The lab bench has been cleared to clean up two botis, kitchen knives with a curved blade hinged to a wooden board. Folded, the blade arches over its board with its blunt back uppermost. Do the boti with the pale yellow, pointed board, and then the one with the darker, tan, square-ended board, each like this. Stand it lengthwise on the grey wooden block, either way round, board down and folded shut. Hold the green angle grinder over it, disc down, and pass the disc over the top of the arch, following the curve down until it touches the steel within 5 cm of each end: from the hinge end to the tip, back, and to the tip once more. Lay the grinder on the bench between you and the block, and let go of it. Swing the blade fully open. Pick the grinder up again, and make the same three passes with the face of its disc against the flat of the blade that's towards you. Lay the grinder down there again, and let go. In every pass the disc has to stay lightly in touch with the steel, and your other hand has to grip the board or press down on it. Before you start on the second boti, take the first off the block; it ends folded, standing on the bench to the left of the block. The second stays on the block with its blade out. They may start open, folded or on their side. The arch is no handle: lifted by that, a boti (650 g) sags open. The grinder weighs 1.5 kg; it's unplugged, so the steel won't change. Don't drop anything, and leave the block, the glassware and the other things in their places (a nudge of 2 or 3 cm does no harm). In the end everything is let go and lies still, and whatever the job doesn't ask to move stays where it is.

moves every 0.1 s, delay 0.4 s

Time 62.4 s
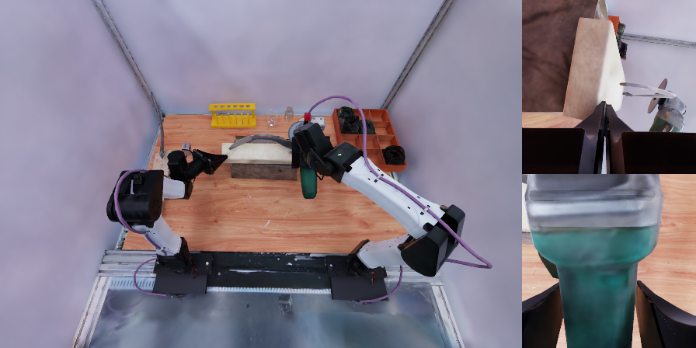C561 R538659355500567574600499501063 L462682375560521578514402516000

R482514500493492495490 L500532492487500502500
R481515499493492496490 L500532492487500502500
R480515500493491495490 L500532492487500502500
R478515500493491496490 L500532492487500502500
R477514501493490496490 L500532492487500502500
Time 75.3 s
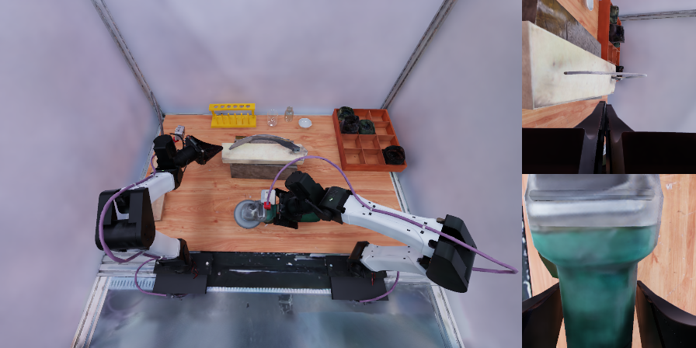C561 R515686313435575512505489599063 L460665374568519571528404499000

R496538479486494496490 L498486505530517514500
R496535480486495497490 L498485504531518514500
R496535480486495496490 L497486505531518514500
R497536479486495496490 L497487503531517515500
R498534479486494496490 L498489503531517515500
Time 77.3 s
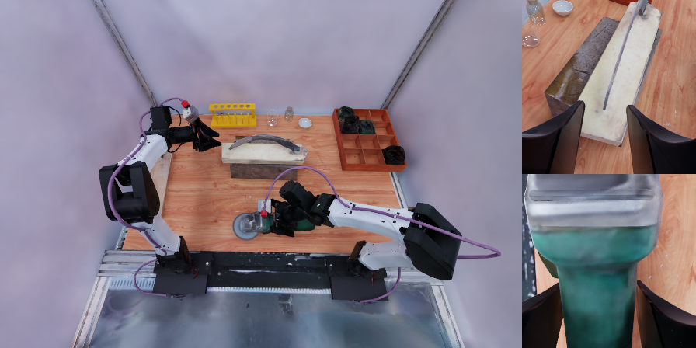C561 R512700308435576500500500600063 L460660380595516526528494404048

R499499502 L508502493513511506500
R499499502 L507501496511510506500
R499499502 L508501495510509505500
R499498502 L507499496509508505500
R499499502 L504499496506506503500
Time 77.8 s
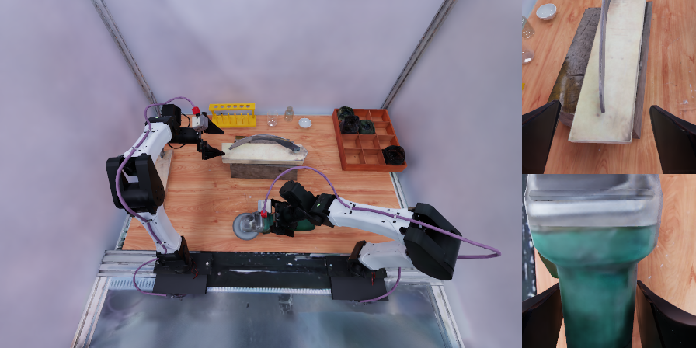C561 R512700308435576500500500600063 L464663378596524513510517402087

R499499502 L503498497502504501500
R499499502 L502497498
R499499502 L501497498498502499500
R499499502 L502496498497501498500
R499499502 L502495498497501498500
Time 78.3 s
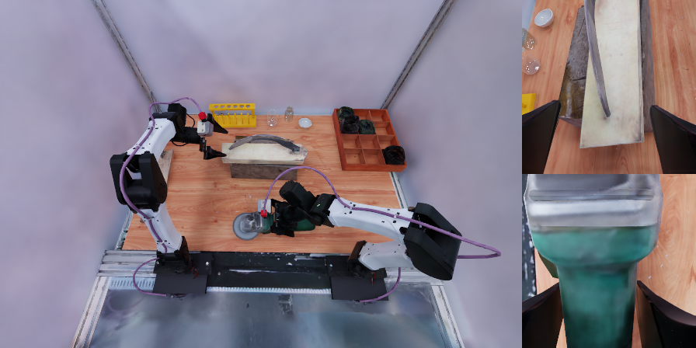C561 R512700308435576500500500600063 L466664378595530509499531405087

R499499501 L502496497497501498500
R499499501 L502496497498501498500
R499499501 L502497498
R499499502 L502498498
R499499502 L502498499
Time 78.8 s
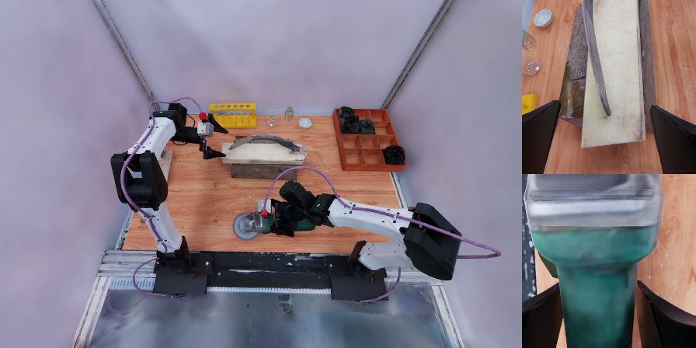C561 R512700308435576500500500600063 L466664378595531507497532405087

R499499502 L502497500
R499499501 L501498500
R499499501
R499499501
R499499502
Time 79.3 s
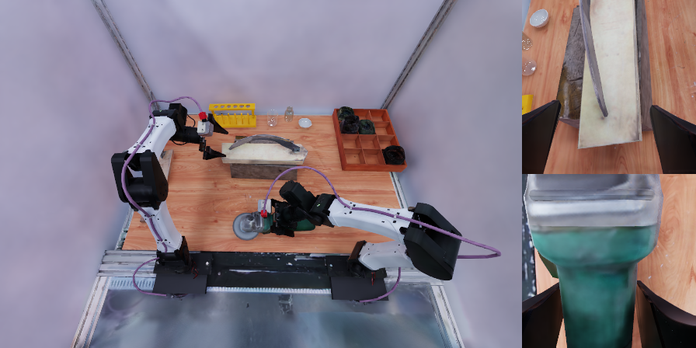C561 R512700308435576500500500600063 L466664377595531506496530405087

R499499502
R499499501
R499503501
R498508501500500501490
R498513501500500502490
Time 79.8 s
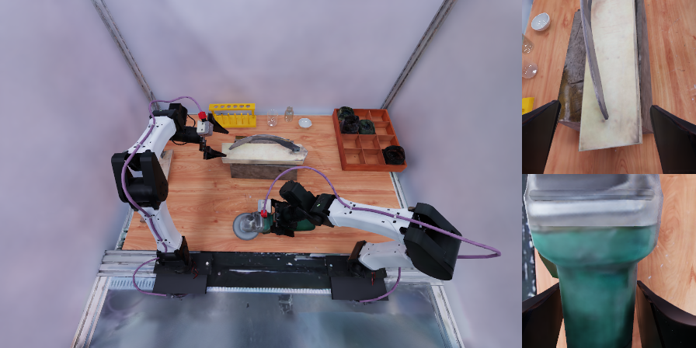C561 R512700308435576500500500600063 L467664377595530506497530405087

R499517500
R501516497
R504518495498500501490
R507521492497500500490
R508523491496500500490
R509523491496499500490
R508522491496499500490
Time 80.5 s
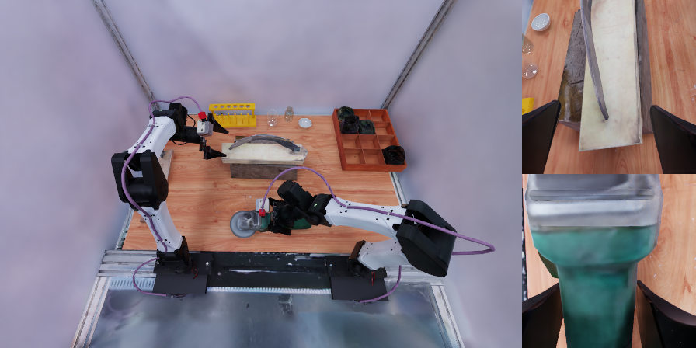C561 R509701310432574502501498600063 L467664377595529506497531405087

R507520492496499501490
R506516491497498501490
R506513491497498501490
R506511490497498501490
R507510489496498501490
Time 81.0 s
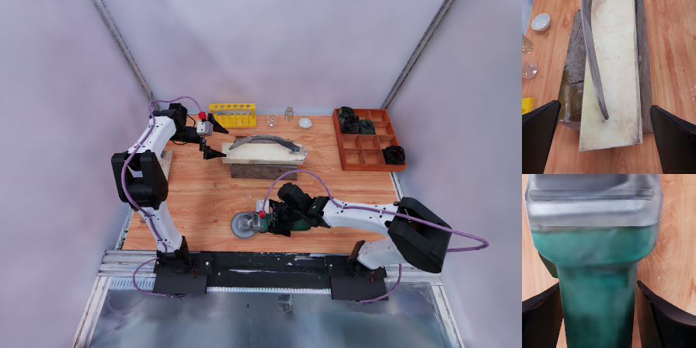C561 R510705310433574502502498600063 L467664377595529506497531405087

R508511489496498500490
R509512488496498500490
R509511488496498499490
R506507492497499499490
R502502496
